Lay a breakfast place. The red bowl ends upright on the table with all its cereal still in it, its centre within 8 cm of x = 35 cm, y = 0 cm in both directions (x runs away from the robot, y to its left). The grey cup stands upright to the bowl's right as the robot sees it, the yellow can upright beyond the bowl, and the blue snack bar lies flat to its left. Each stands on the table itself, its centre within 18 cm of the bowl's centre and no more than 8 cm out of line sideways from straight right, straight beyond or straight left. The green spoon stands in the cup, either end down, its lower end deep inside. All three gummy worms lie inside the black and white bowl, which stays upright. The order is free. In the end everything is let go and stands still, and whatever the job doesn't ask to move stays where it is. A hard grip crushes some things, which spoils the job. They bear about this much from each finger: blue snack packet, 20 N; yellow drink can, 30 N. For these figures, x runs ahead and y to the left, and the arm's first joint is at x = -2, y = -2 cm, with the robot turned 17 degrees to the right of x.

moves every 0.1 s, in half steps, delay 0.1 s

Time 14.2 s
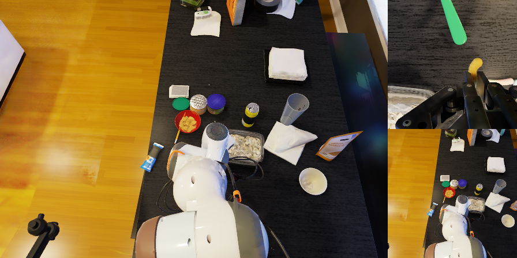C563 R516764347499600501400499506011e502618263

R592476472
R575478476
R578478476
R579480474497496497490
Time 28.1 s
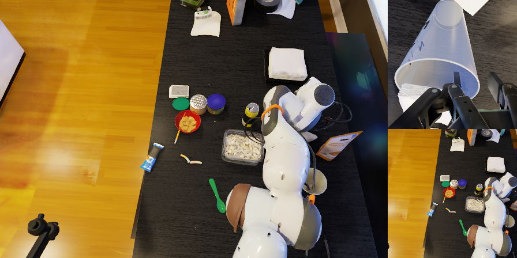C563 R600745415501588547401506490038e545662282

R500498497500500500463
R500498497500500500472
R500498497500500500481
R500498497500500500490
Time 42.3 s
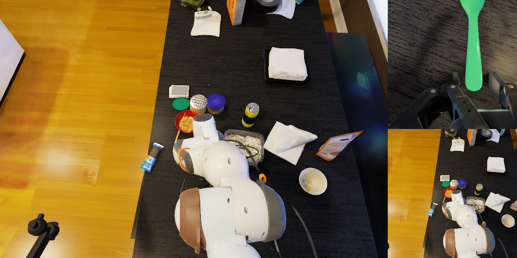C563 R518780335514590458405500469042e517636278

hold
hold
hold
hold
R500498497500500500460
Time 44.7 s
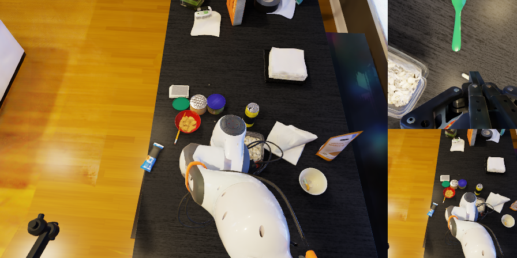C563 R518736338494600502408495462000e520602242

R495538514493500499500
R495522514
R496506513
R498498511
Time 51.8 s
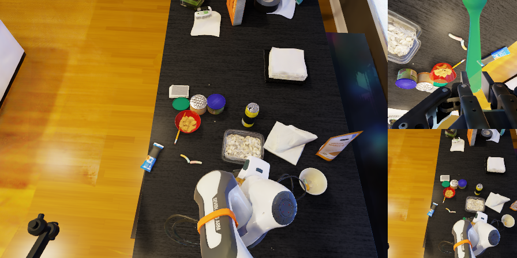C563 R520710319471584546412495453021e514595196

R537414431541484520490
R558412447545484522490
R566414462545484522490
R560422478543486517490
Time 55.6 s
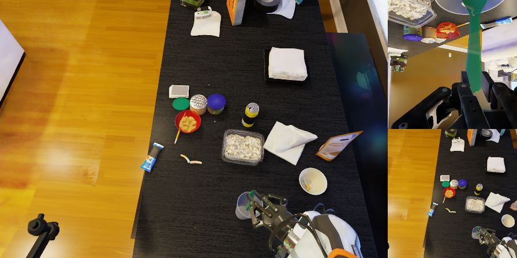C563 R545714307450547573418500443021e528595198

R504588504494498497490
R504584504494496497490
R503572505494496497490
R503564505
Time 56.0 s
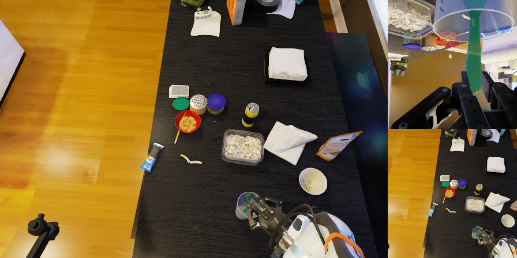C563 R545725307450547573418500443021e530595214

R503558503
R501548501
R500540500
R499534501
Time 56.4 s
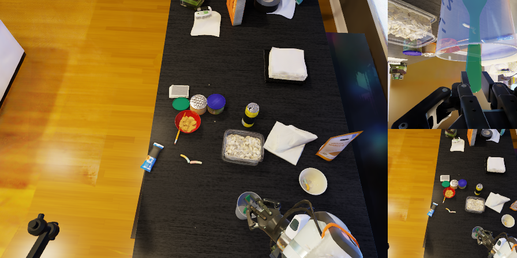C563 R546732307450547572418500443021e531597225

R496530502
R496528502
R494528500
R494524500
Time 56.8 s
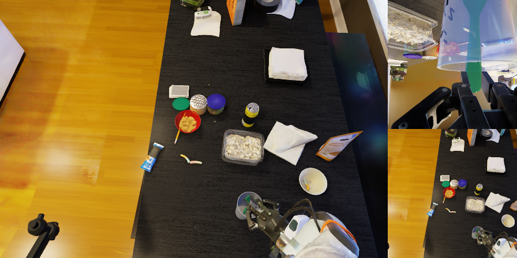C563 R546735307450548572418500443021e532599230

R493518502
R493512502
R492508500
R492506500
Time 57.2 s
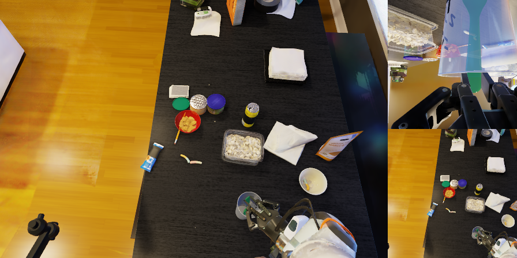C563 R547738307450548572418500443021e532600234

R490506502
R492506500
R496504499
hold
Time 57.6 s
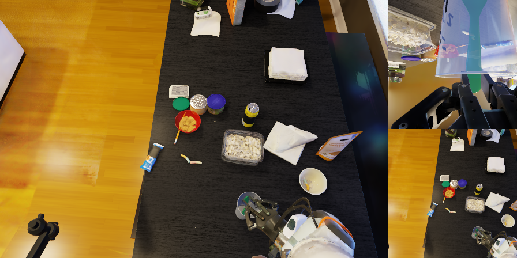C563 R545738308449548571419500442021e532600234

R504502498
R504500498
R504500498
hold
hold
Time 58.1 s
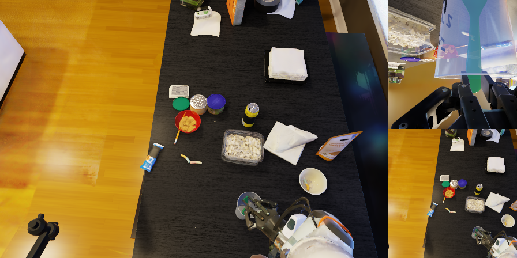C563 R545738307449548571419500442021e532600235

hold
hold
hold
hold
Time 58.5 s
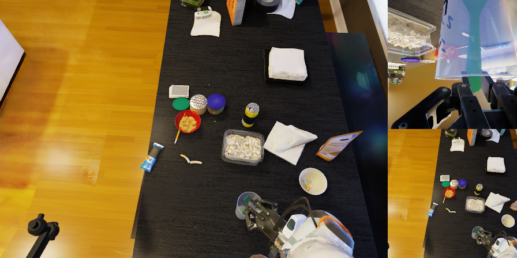C563 R545739307449549571419500442021e532600235

hold
R500498500500502500514
R500496500500500500510
R499496501500500500510
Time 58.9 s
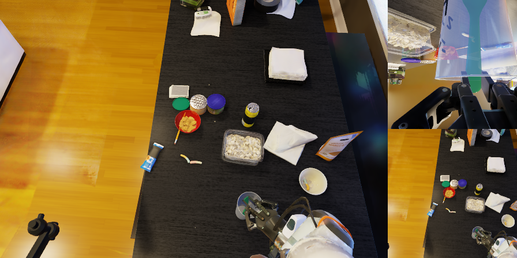C563 R545739307449549571419500442024e531600235

R499494501
R499460501
R499424501
R480422522497500495500
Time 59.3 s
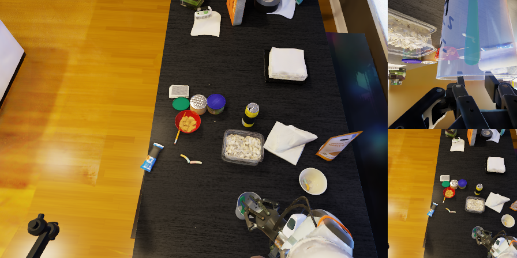C563 R546738308450550571418499442031e531599233

R457430542494500489500
R436448550491500484500
R422478557486498482500
R421500561485500481500
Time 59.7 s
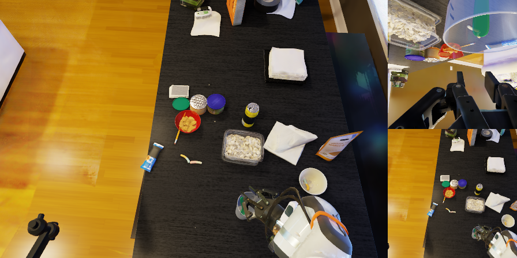C563 R544730314453555569418501443031e529596221

R427516564483500480500
R449520548488500484500
R455526553488500484500
R461536559486500482500
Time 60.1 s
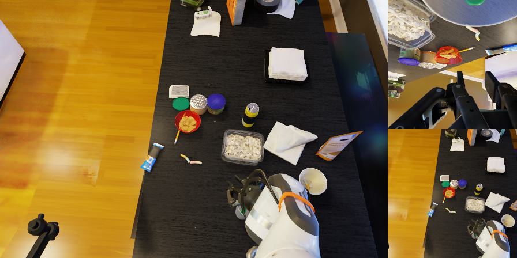C563 R531729323459564565418505444031e524595220

R454544569483500480500
R462542557483498482500
R455548562482498481500
R457552566482500481500
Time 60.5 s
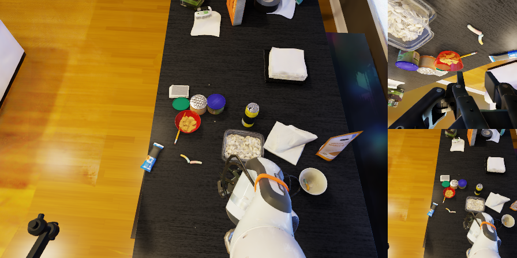C563 R525730331465571562418509444031e520596227

R450554574482502478500
R459550560486500482500
R457554563485500481500
R458556565483500480500
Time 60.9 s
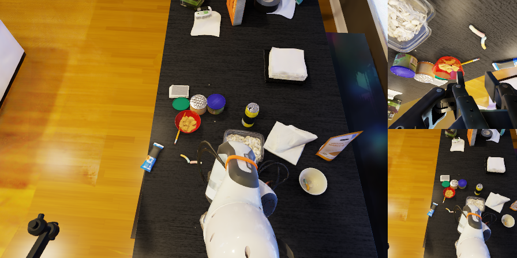C563 R518734340472577557418512444031e514599235

R453558573482500478500
R461554559483498482500
R458558562482498481500
R457560563480498480500
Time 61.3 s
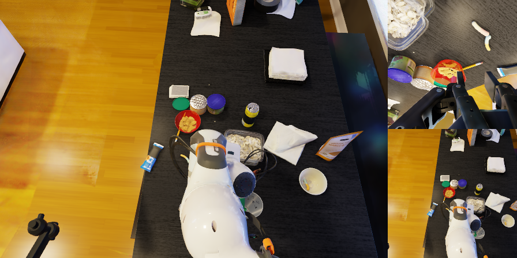C563 R511737349479583552418515444031e508603243

R453562571480498477500
R458558556485498481500
R455562556485500481500
R459564557482500478500
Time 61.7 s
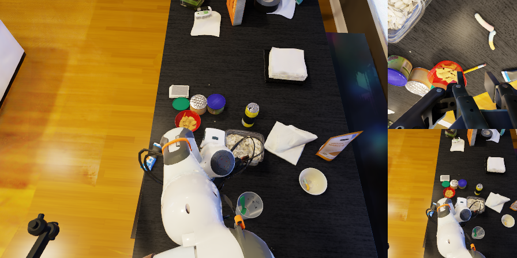C563 R505739357486587547420518443031e502607250

R460566566480500477500
R469562550482500481500
R466568550479498481500
R469572553476498479500
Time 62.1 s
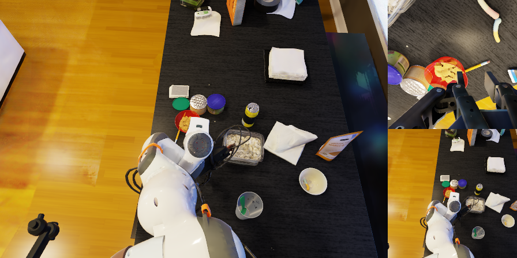C563 R496743367495590542420522444031e490615254

R467572561473498476500
R477566549479500478500
R476570551479500476500
R477574552477500474500
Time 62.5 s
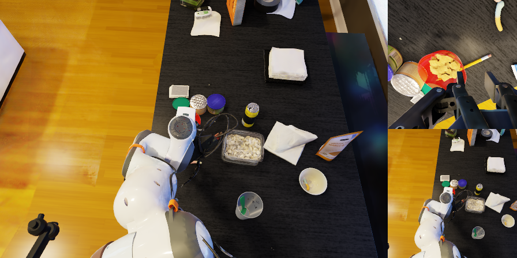C563 R488746376501593537422524442031e479624257

R476574557473500473500
R486570546476500476500
R492570541479500476500
R499568534479500476500
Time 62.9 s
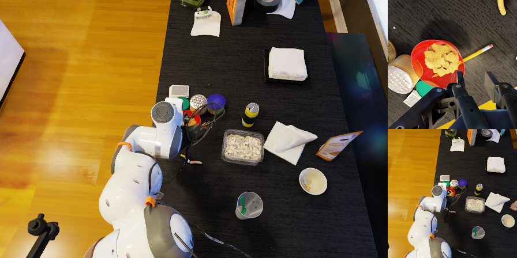C563 R480749384508595531423526441031e472634261

R504566528479500478500
R507562522480500480500
R514560515481500483500
R520558510482500484500
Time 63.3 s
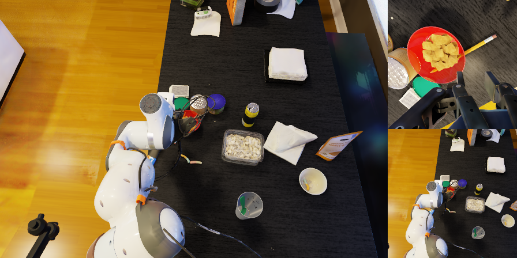C563 R476751390513595528425528440031e469642264

R524556506482500484500
R527554503482502484500
R527554503482502487500
R526554501482502487500
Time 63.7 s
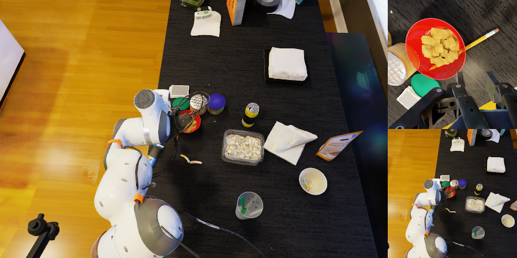C563 R473753393517595525426529440031e468648266

R531554495484502488500
R535552491484502488500
R539550487485500489500
R539550484485500489500
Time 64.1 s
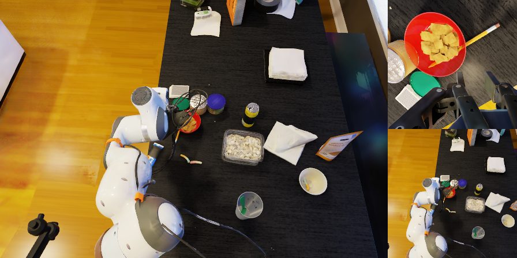C563 R472753395518595524426529440031e468651268

R540548482485502489500
R539548481485502489500
R535542485488502492500
R521530492493500496500
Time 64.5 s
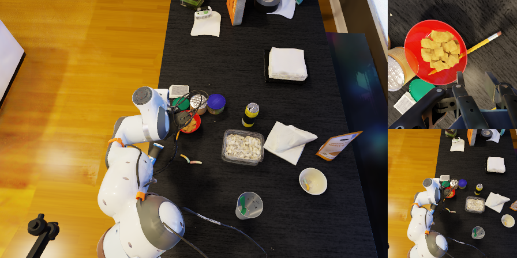C563 R474756394520596521426529439031e469652269

R507514495
R497502497
R491496498
R491494498
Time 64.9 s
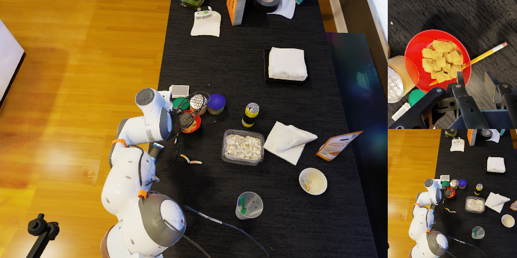C563 R478760393523596518427530438031e469655270

R496496496
R497498495
R500496494
R500496494
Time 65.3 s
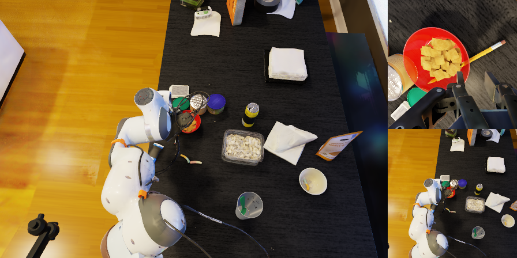C563 R477760394523596518427529438031e469655270

R498494496
R500496494
R501496496
R503500494
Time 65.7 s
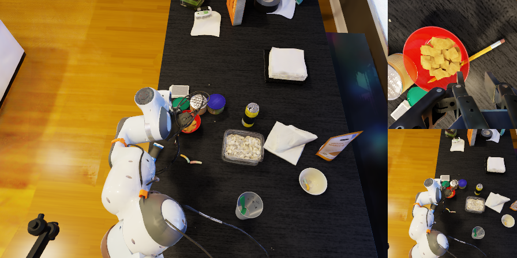C563 R476760394522596518427529438031e470655270

R503500494
R501502496
hold
hold
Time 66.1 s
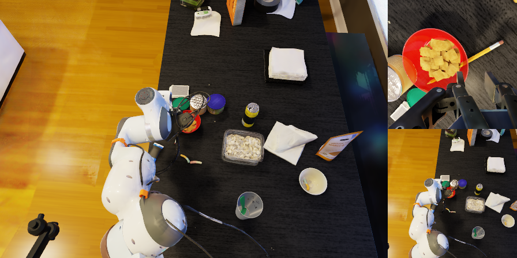C563 R477760393522596518427528438031e470654270

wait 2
R505522510
R509538516
R510550522
R516556527
R513556533504498496500
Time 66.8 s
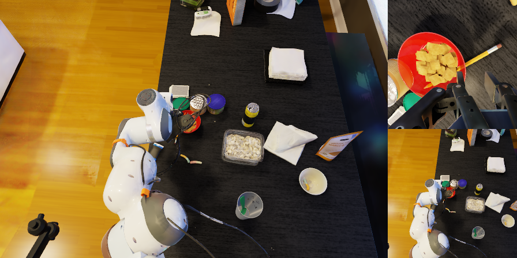C563 R477762392521596516426527438031e470655271

R510552533505498497500
R508546534505498497500
R503540532505498497500
R503536532505498497500
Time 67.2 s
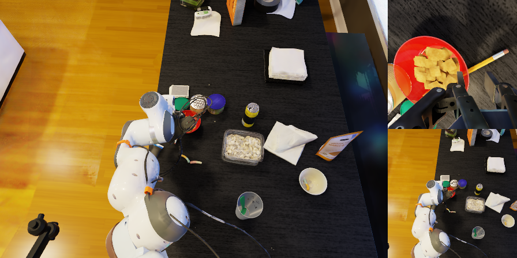C563 R479768393522596516426527438031e471659273

R503534530
R503536530
R504534528
R503528527
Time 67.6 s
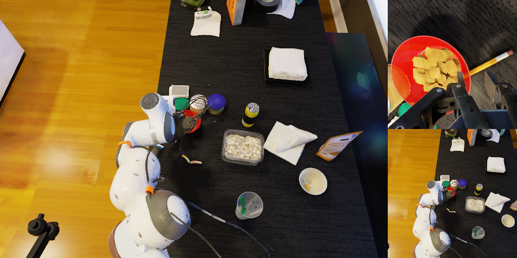C563 R479771394523596516427528437031e472661274

R501524525
R500520524
R498518523
R498518523
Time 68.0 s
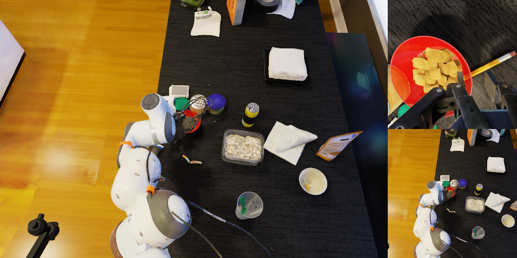C563 R480772394523596516427528437031e472663274

R500516521
R498512517
R496506510
R496500504
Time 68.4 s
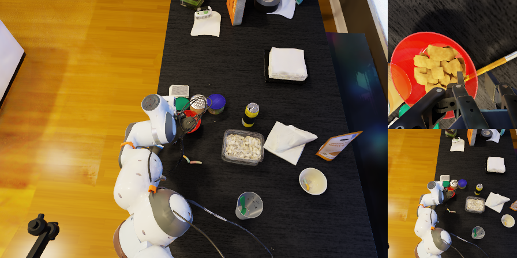C563 R480774397523596518428530437031e473665275

R496496502
R499494499
R500496497
R501498496
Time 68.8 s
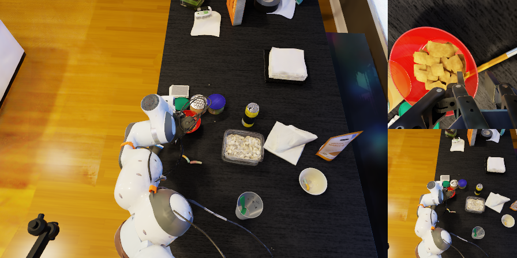C563 R479774397523595519428530438031e473667275

R504498496
R504498496
R504498496
R503498494
R503498494
R503498494
R500498494
R500498494
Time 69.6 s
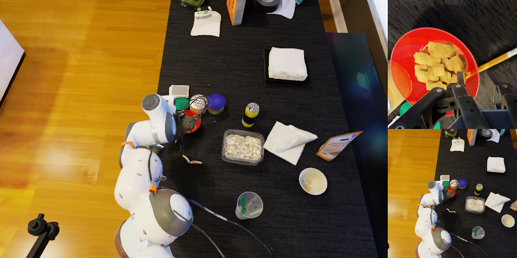C563 R480774398523595519427530438031e473666275

R500498494
R498498496
R498498496
R498496496
R498498496
R500498497
hold
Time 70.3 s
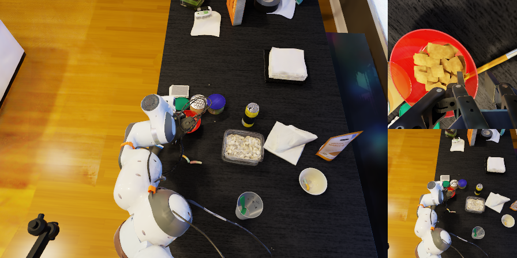C563 R480774397523595519427530438031e473666275

hold
hold
hold
R499498499499500501468
R499500499499500501468
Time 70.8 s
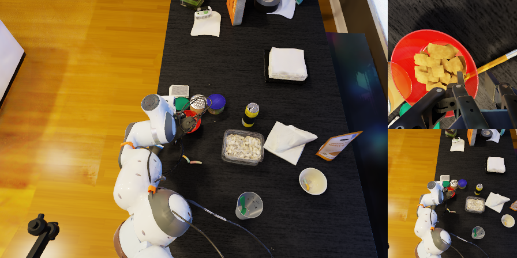C563 R480774397523595519427530438030e473666275

R499500499499500501471
R499500499499500501480
R499500499499500501490
R499500499499500501495
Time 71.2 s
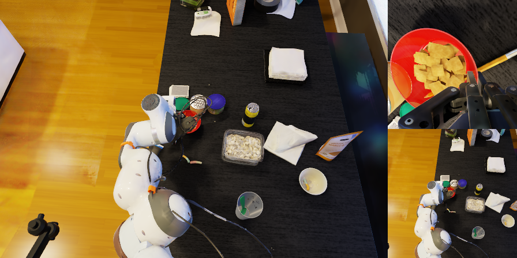C563 R480774397523596519427529438005e473666275

R497484500500500500495
R499470501500500500495
R506458476500510500495
R513452447500518500495
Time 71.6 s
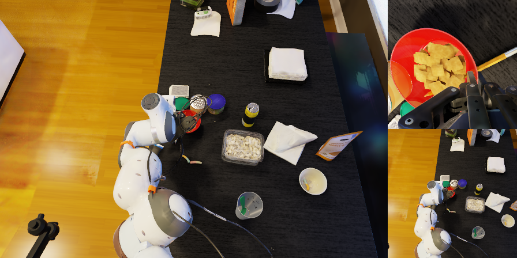C563 R480772397522596518427529438005e472664274

R520448421501526499495
R515460433501524499495
R517468424503526497495
R523478421504528498495
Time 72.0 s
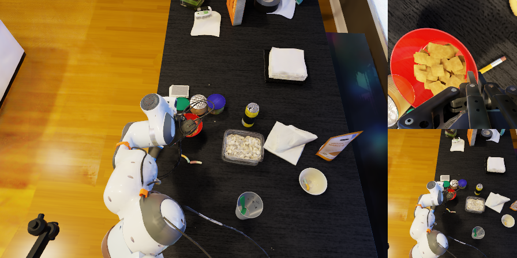C563 R481767388523596514422527443005e469656270

R531482412505532497495
R526482432507526498495
R525482431510528498495
R526480429510530498495
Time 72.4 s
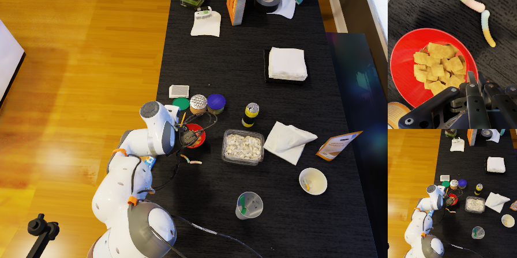C563 R483766377525596510417527451005e465649264

R528480421510532498495
R524480441511526497495
R522480439511526497495
R522480436513528498495
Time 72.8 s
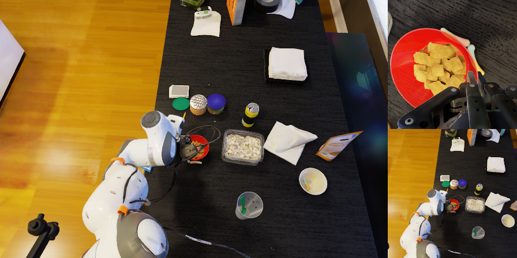C563 R487766363527596505411527463005e461643257

R526480429513532498495
R523478448513526498495
R522478445513526498495
R521476444513528498495
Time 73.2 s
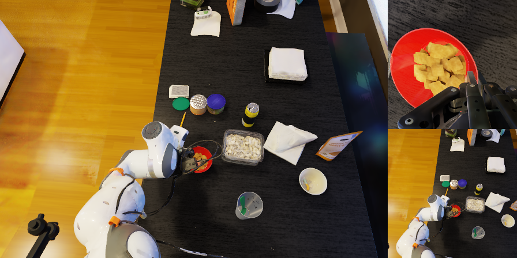C563 R490766350528596502408528474005e459638251

R523476435513532498495e502452456
R520476454513526498495e504458463
R520476451513526498495
R521476449513528498495
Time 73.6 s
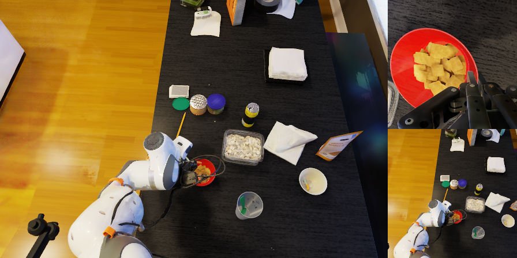C563 R492766338529596498405528485005e458634245

R524476441513530498495
R516476458514526499495
R516478455514526499495
R517480454515528498495
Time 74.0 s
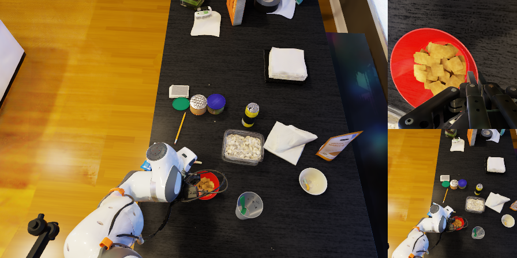C563 R495766325529595494404529496005e458630240

R521482446515532498495
R516482464515526498495
R515490468515526498495
R513498477514524499495
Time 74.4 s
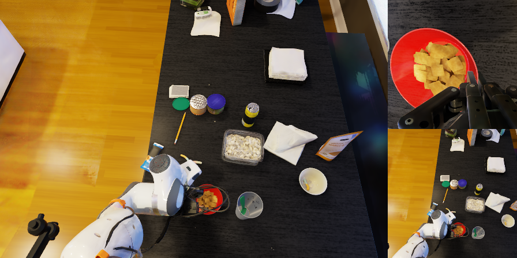C563 R498767313529595490405530507005e458627235

R512502484514524499495
R511502491515522498495
R506502500517520499495
R499498510517516499495e510488498
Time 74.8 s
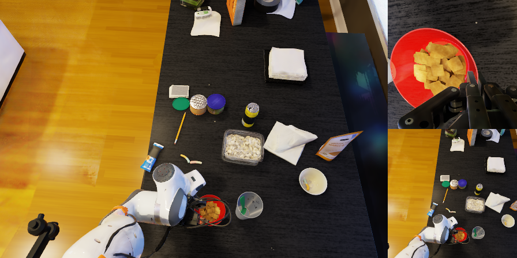C563 R501770305529595487406531516005e457626233

R494500522516512501495
R493502532516508501495
R492506539516508501495
R494508543514508499495
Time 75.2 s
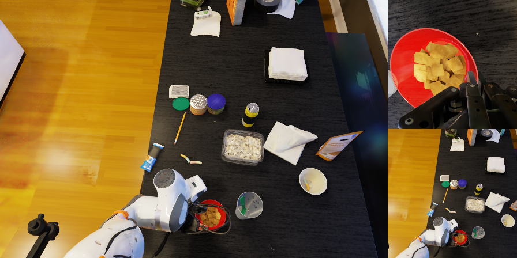C563 R501772301529595487407531519005e457625232

R497510543514506499495
R498510547514506499495
R498504550514506499495
R500502548513506498495
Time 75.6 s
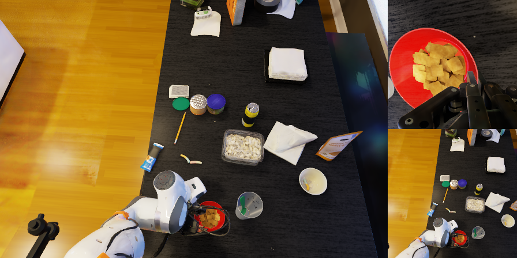C563 R501773300528595487407530520005e457626233

R500502548513506498495
R500502548513506498495
R501502550513506498495
R501502550513506498495
R500502548513506498495
R500502548513504498495
R501500535510504498495e499508513
R499500513503502500495e500502503
R500498500500500500495e500500500
Re500500500
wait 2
R499498504
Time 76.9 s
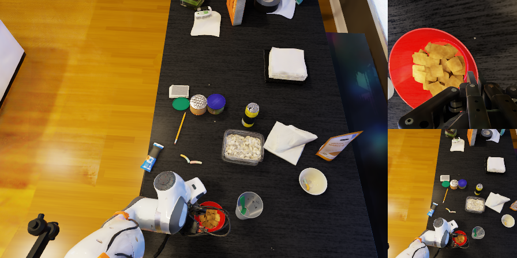C563 R501773300528595487407530520005e458626233

R500498506
R499498507
R499498507
R499498507
R499498507
R499496510503502500531
R498492511503502500531
R498486514503502500529
